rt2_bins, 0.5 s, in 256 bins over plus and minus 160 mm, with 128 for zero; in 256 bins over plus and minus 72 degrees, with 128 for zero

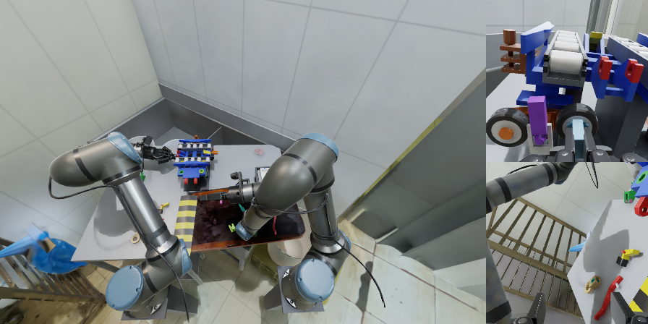R 319 88 210, 2 98 -20, 50 -18 -85, 63. L 646 295 104, -2 -97 -25, -99 -1 14, 11. Camera -92 -51 951, 63 -4 -77, -4 -100 2

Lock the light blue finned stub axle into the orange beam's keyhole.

0 128 128 128 128 128 128 73 129 128 127 128 128 128 184
